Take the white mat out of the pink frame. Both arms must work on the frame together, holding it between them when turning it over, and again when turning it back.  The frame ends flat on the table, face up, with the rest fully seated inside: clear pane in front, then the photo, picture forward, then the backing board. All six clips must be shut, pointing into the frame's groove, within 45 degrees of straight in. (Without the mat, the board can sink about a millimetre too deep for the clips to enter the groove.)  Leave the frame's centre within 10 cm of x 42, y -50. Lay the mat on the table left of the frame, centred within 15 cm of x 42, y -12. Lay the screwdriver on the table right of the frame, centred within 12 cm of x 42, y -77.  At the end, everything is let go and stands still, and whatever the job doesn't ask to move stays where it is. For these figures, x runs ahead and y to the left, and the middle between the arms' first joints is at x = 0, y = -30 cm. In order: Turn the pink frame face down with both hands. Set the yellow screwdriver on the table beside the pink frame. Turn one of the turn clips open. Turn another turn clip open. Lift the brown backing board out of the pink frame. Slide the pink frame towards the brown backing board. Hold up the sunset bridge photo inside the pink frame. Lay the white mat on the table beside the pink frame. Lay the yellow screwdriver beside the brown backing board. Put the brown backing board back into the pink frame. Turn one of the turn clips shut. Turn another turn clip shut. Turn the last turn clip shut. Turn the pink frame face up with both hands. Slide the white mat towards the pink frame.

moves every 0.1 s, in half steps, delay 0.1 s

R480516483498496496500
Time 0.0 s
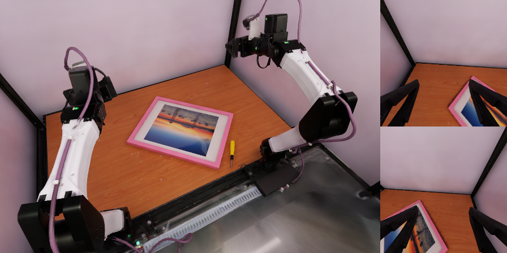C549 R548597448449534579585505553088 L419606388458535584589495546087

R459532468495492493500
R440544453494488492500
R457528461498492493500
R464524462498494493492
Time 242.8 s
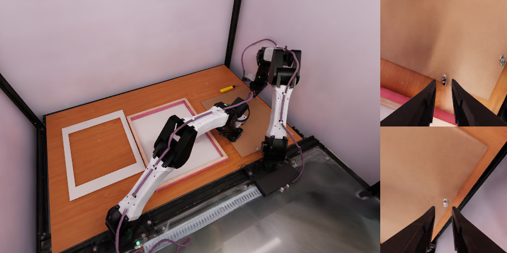C549 R593684468499600498565502576028 L551686396526593528573500432026

L496498502
L497500500
L497498500
L496500499
L496500499
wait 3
R500512503500498500500 L497510500499494502500
R500518506500496500500 L500518500499490502500
R502524507500494500500 L500522503500486500500
R502528507498492499500 L502528501500486500500
R502532504497494500500 L503528500500488500500
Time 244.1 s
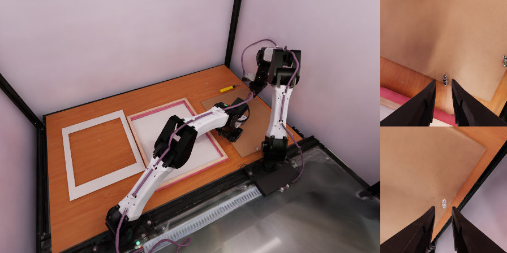C549 R593685469499600499565501576028 L550686396525593529575501434026

R500532500497494500500 L504532498500492500500
R501530498 L503536497500494500500
R501526498 L501536496
R502520501 L501530496
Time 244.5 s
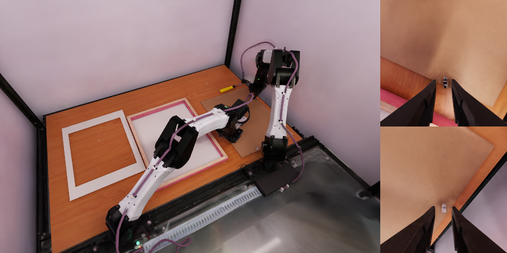C549 R593688469499600499565502576028 L550688397524592530576501435026

R502516501 L504520498
R500514500 L504516498
R501512498 L503516497
R500512497 L503516497
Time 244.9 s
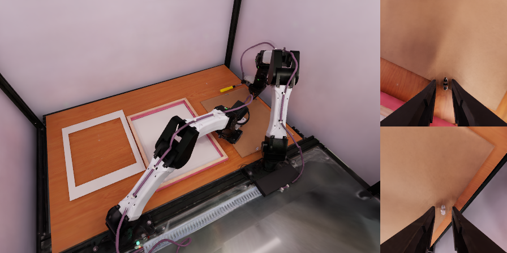C549 R593689470499600499565501576028 L551689397524592530577501436026

R500512497 L498516496
R501508498 L497516495
R501504498 L497516495
R501504498 L495514493
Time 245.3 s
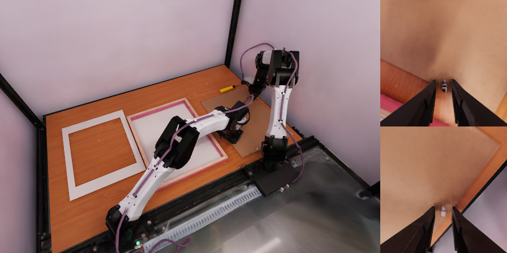C549 R593690469499600499563502577028 L551690397525592531578501437026

R501504498 L494514492495500503500
R501504498 L494514492496500505500
R501504498 L494514492496500505500
R500504500 L494514492496500505500
R500504500 L494514492495500503500
R500504500 L494514492495500503500
R501504498500500500473 L495514493495500503474
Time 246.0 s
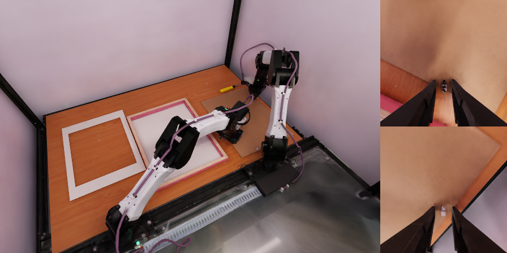C549 R593690469499600499563502578028 L551690397525591532578501437026

R501504498500500500473 L495512493495500503474
R500504497497500500486 L491512495496500505487
R500504497498500499494 L491512495495500503494
R500504497498500499494 L493512496497500503494
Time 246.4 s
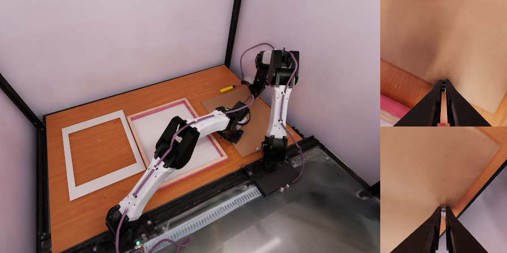C549 R593690470499600499563501578007 L552690397525591532578501437007

R500504497498500499494 L493510496497500503494
R497488497 L494496498
R497474497 L493482496
R490454494 L487460494
R484432494 L479440490
R476414491 L475424487
R472398487 L469406484
